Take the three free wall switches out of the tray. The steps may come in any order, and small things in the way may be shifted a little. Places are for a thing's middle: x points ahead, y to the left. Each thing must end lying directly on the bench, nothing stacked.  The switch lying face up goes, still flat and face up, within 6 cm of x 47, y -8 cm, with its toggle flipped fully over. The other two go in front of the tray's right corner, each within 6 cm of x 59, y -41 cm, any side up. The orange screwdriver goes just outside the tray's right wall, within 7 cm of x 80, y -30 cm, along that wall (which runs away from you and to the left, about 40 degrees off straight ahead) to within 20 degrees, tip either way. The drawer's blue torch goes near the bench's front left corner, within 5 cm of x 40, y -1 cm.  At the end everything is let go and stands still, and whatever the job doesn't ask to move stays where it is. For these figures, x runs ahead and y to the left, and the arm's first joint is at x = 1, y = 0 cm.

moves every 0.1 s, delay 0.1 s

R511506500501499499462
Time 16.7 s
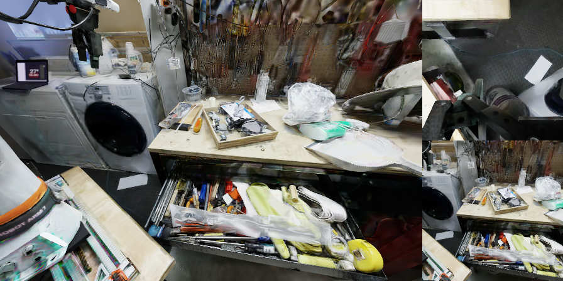C537 R393527390471595488423485562088e379447284

R522511500502498498462
R544523500505494496465
R563531500507491494474
R578539499509488492484
R585543498511485491493
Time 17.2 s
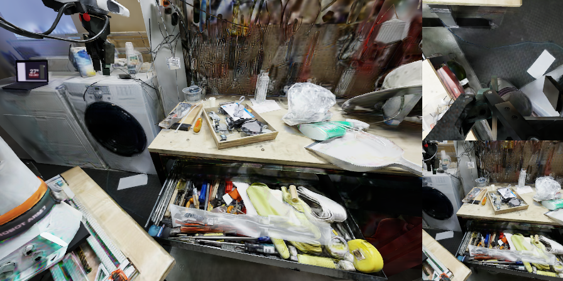C537 R411537391478597494417485554049e381446286

R587545498513482489500
R588545498514481488500
R587544498514480487500
R587544498514479487500
R587544498513480487500
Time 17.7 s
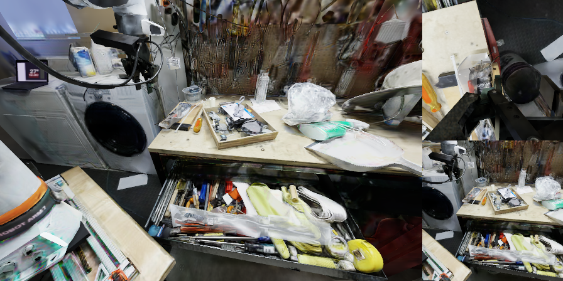C537 R444553391492599510406490531049e388446293

R587545498513481488500
R583542498511483489500
R578540499509485491500
R561532502507490494500
R549524504505493496500
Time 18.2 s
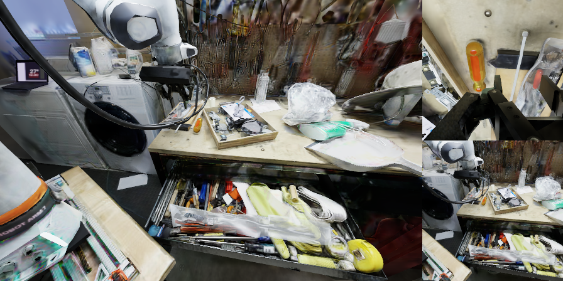C537 R469568389501598521401498514049e396446301

R532512507503495498500
R520504508502497499500
R512498507
R509496506
R507496505
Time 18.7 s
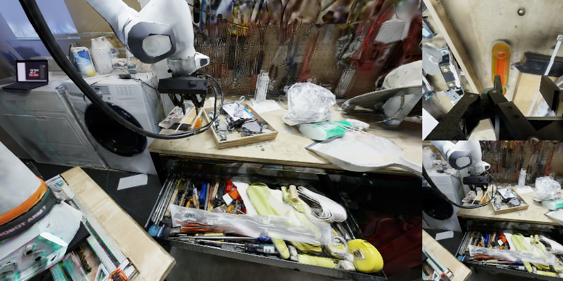C537 R476572390502597522400500510049e401447307

R506496504
R506497503
R504499501
R503500500
hold
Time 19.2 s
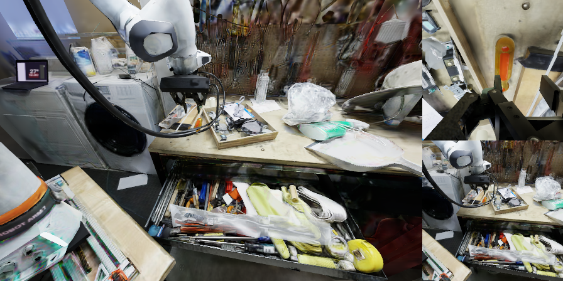C537 R478571391502597524400500510049e402447308

hold
hold
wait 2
R501509507496500500493
R504518515492500501493
R506530522487500501494
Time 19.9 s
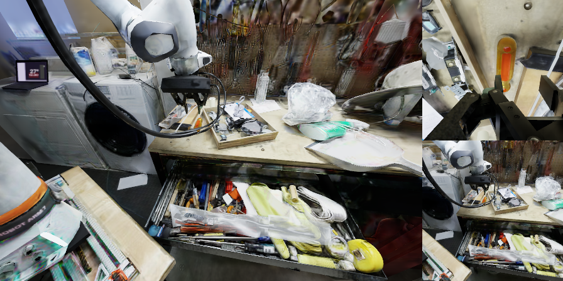C537 R478572392502597523400500509042e404448311

R509540527483501501500
R509543523486501500500
R508543518491502500500
R506536511494502499500
R506529506497502498500
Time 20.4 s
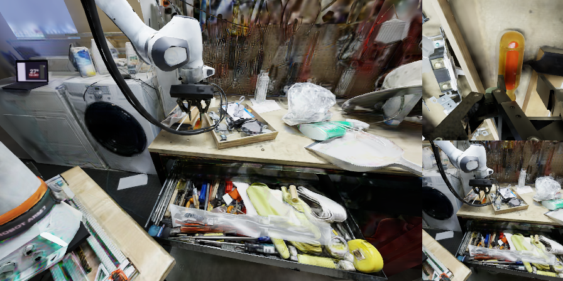C537 R479586398499600510400498508042e411453323

R504519506498502498500
R502513505
R501507505
R501503505
R500500504
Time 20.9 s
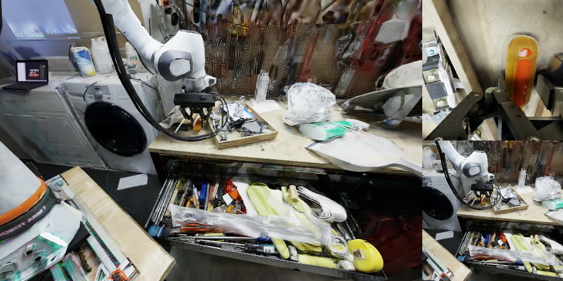C537 R480592399499600508400499508042e414456328

R500499504
R500499504
R500499504
R499500503
hold
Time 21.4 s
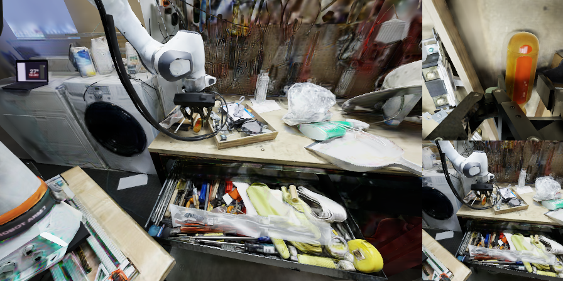C537 R480592400500600509401499510042e414456328

hold
hold
hold
hold
hold
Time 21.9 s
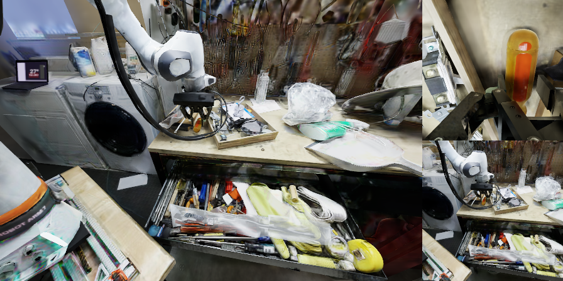C537 R480592400501600508401500510042e414456329

hold
hold
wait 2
R499500499500500500460
R499500499500500500460
R499500499500498500460
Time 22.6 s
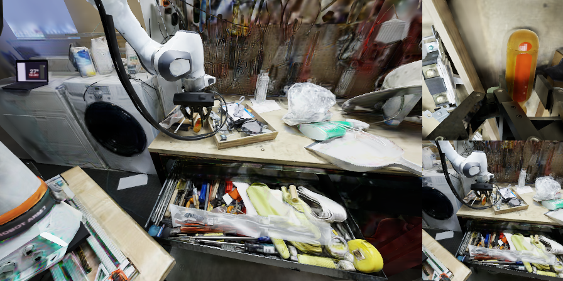C537 R480592400501600508400500510029e414456329

R500499499500497500470
R501498498500496500471
R501497498500495500471
R501492498501495500490
R500487498501495500490
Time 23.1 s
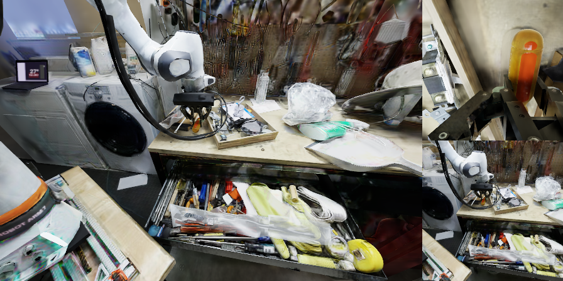C537 R480592400501600508400500508029e413456328

R500476498501496500490
R500465499501496500490
R500448498501497501490
R499434498
R500434497
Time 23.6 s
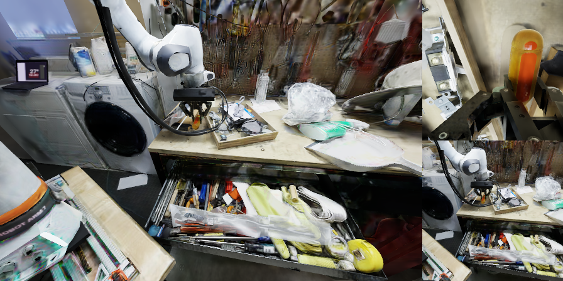C537 R480584401501600508400501505029e411454325

R501440496
R501459495
R501475495
R501486496
R502491497
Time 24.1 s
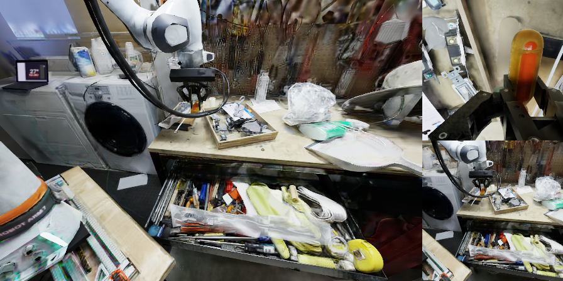C537 R480572401501600509400500504029e407451318

R502491497
R502491498
R502491499
R501493499
R501496499
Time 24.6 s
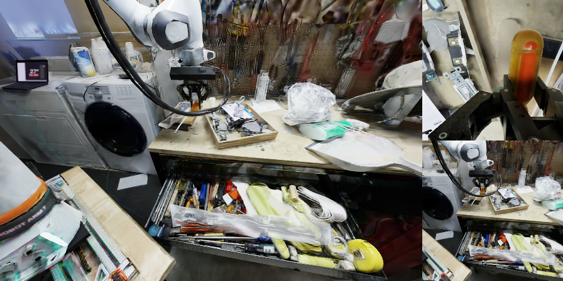C537 R480569400500600509400500505029e407450318

hold
hold
R499502500
R499502501
R499502501
R499502501
R499502501
R499502501
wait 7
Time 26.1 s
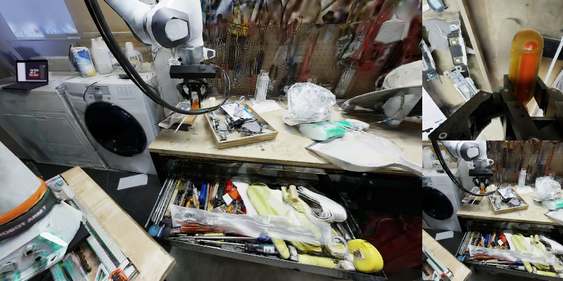C537 R480569400500600509400500505029e407450317

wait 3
R512494502502500499490
R523489503504500499490
R546481507509500499490
R565475512512499499490
R584478515511496498490
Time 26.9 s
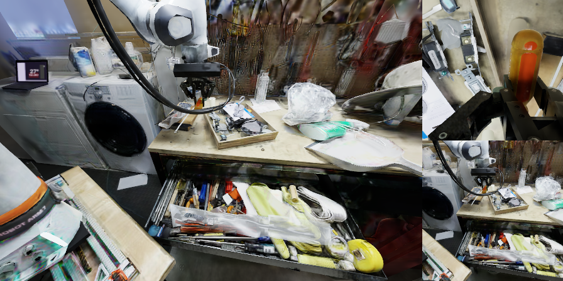C537 R489565400502599514400501506029e410452318

R595485517508493497490
R600494519505490496490
R601501522503487495490
R603505524502486494490
R603505525501485494490
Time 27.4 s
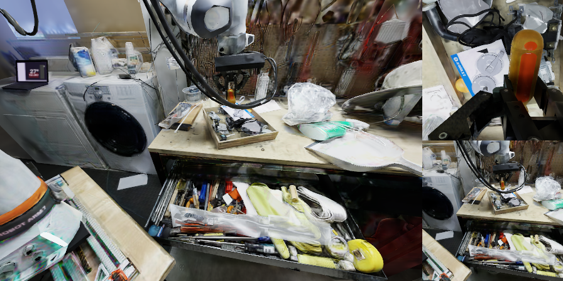C537 R523560401508598520400509497029e423460326

R600508526502485494490
R596510527502486494490
R580524527500489496490
R566536527497493497490
R546549527494496498490
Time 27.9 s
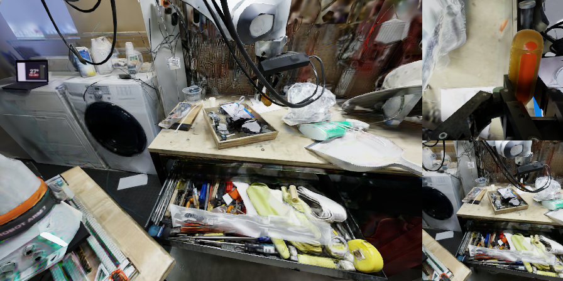C537 R556567405513597519402516485029e442481336

R533556526491497498490
R522552522492498498490
R517544518494499498490
R512534515497499498490
R509527513498499498490
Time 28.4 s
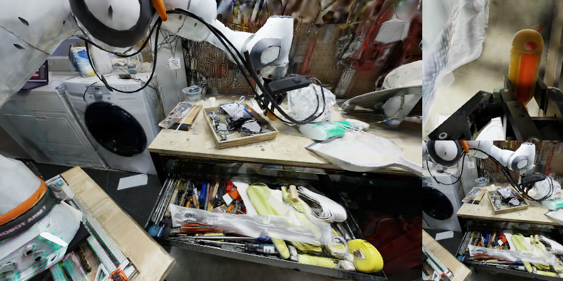C537 R562587409513598512403515483029e451499341

R507519511
R506513510
R506506509
R506502509
R505499508
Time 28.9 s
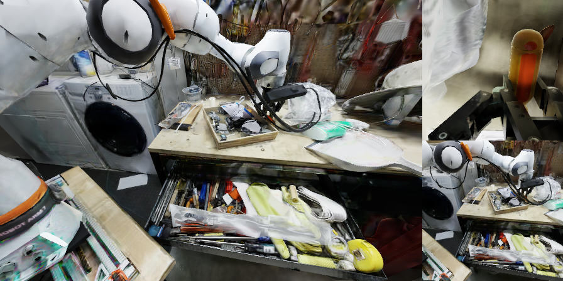C537 R562592410512599512403514482029e452504342

R505499507
R505499507
R504499507
R503500506
R502501505
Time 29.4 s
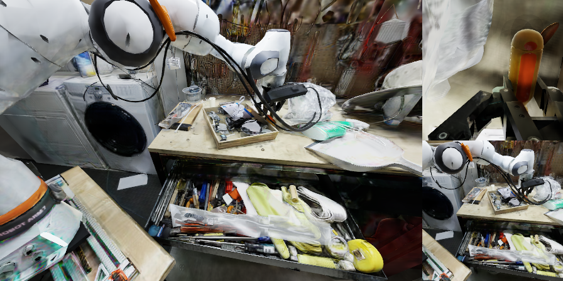C537 R563591411514598512403516482029e452505343

R501501504
R500500502
hold
hold
hold
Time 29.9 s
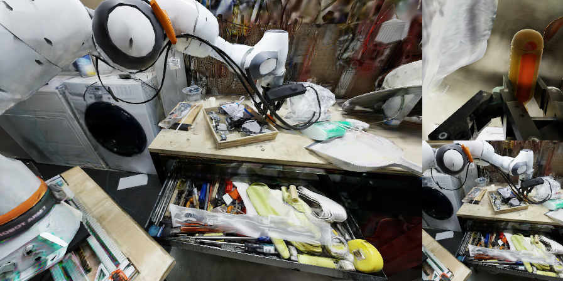C537 R564592412515598511403517482029e452507343

hold
R499499499500500501514
R499499499500500501508
R499499499500500501508
R498498499
R496488497
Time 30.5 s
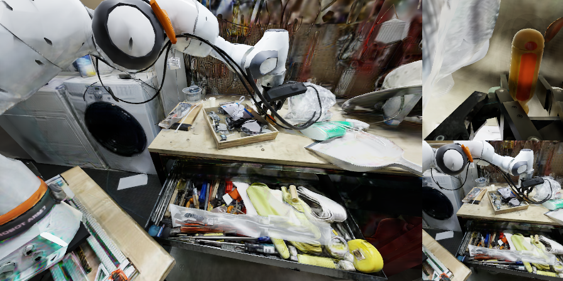C537 R564591412515598512403517482037e452506343

R494476495
R490455492
R485438489
R471433485499502502500
R457437480499505503500
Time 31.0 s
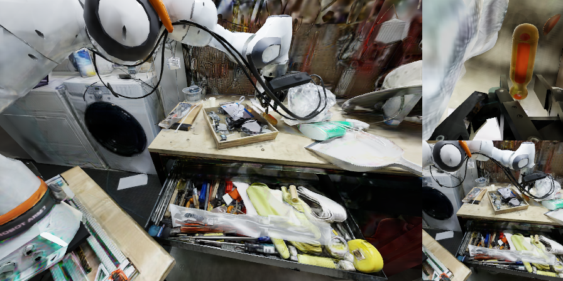C537 R564576412517598513403519483037e450499342

R447458479499518505500
R442477478499531508500
R440495478499540509500
R442506478499544509500
R444510478499545509500
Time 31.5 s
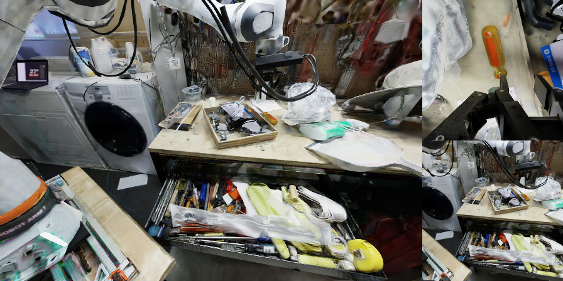C537 R551564409515599508403513519037e440482341

R447510478500546508500
R448509478500546508500
R449507478500546507500
R447507479501547508500
R445507480501547508500
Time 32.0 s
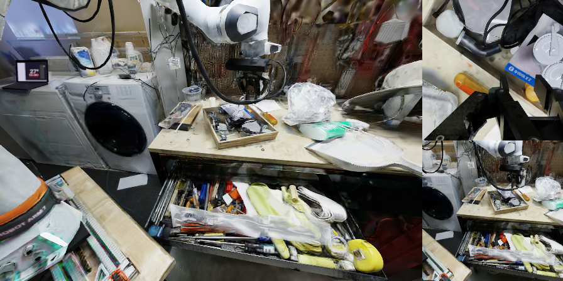C537 R536568404509600500435506576037e430474342

R441507480502546508500
R439508480502545508500
R442507482503537508500
R447506483503529507500
R460504487503517505500
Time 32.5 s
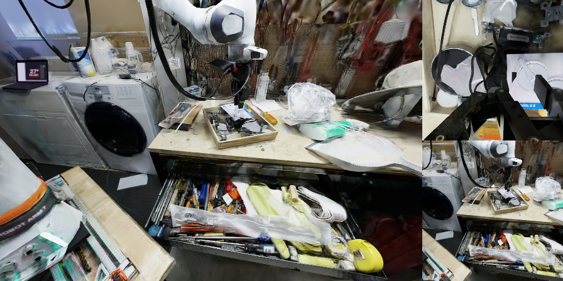C537 R522570400503600497476504597037e424468341

R471503490503509504500
R479502493504504503500
R484502495503503502500
R486502496503502502500
R486502497503501502500
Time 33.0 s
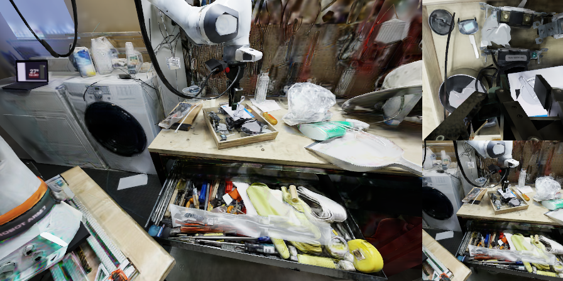C537 R518570398501600498484502599037e421465338

R487502497503500502500
R490502497
R494502497
R497502498
hold
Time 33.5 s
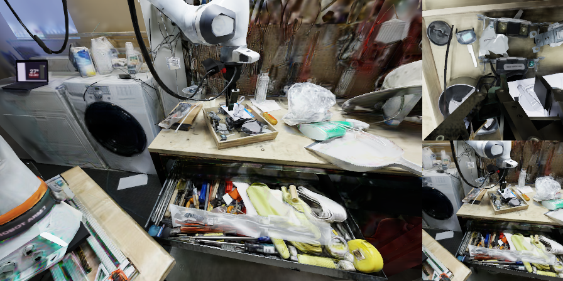C537 R514570397500600500485500599037e420463337

R501501500
R502501501
R502501501
R502501501
R502501501
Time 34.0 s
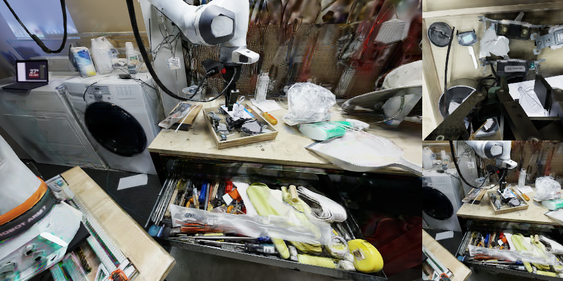C537 R514571397500600500483500599037e420463337

R502501501
R502501501
R502501501
R502501501
R504512502499498500525
R505523503499496499525
R506536503499496499522
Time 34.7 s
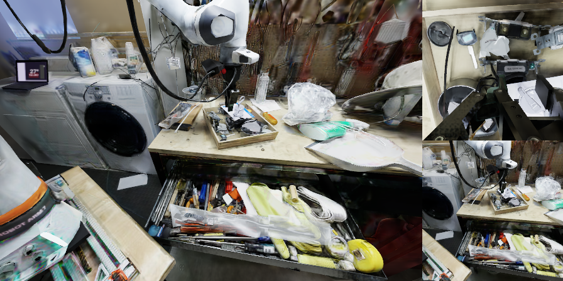C537 R515573398500600500481500598053e421465338

R505544503500497500513
R503543502
R503537500
R502526500
R501517500
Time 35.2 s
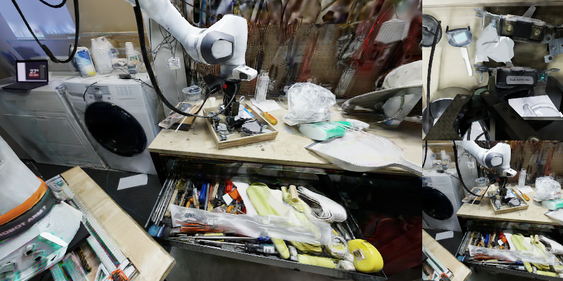C537 R516586398500600499479501598062e423469342

R500509501
R500504501
R500502500
hold
hold
hold
